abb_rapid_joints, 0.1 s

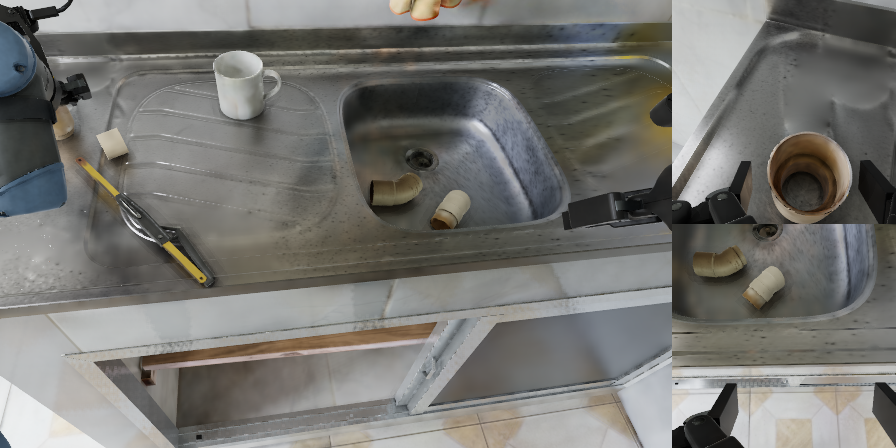R joints -72 -53 -113 -76 83 16, 371 -388 252, 48 2 -87, -1 -100 -3, 87. L joints -83 -105 -95 -26 100 -10, 736 327 166, 67 24 -71, 34 -94 0, 72. Camera 90 1 663, 59 -15 -79, -15 -99 7
T_ROB_R: MoveAbsJ [-72.3,-53.2,-112.8,-75.9,82.9,15.7], vmax, fine, tool0;
T_ROB_R: g_MoveTo 87.4;
T_ROB_L: MoveAbsJ [-83.4,-104.6,-94.9,-26.2,99.5,-10.4], vmax, fine, tool0;
T_ROB_L: g_MoveTo 72.3;

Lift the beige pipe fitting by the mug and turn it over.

T_ROB_L: MoveAbsJ [-83.4,-105.0,-94.5,-26.3,99.8,-10.3], vmax, fine, tool0;
T_ROB_L: g_MoveTo 30.6;
